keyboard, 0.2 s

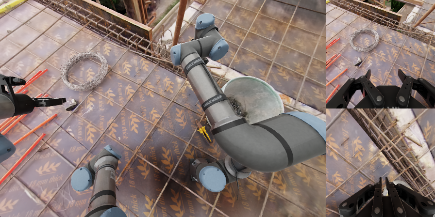R 203 639 456, 13 99 -9, 95 -9 30, 16. L -508 461 192, 1 88 48, 100 0 -2, 87. Camera 886, -3 95 30, 100 3 0

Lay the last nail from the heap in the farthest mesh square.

R> d34 r25 s15 k2 q6 j4 x1
